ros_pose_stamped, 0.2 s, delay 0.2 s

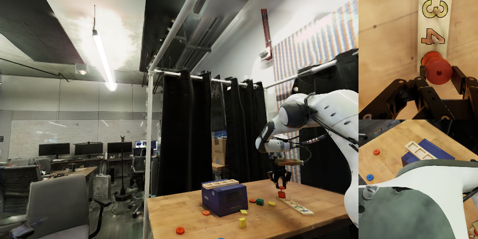R 543 -424 77, -1 0 -100, 44 90 0, 36. Camera -67 520 395, 90 -41 14, -41 -91 -4
pose: {position: {x: 0.5434, y: -0.4245, z: 0.0769}, orientation: {x: -0.227, y: -0.974, z: -0.001, w: 0.003}}
gripper: {position: 0.0357}

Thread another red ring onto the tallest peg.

pose: {position: {x: 0.5464, y: -0.4267, z: 0.0759}, orientation: {x: -0.226, y: -0.974, z: -0.001, w: 0.002}}
gripper: {position: 0.0000}
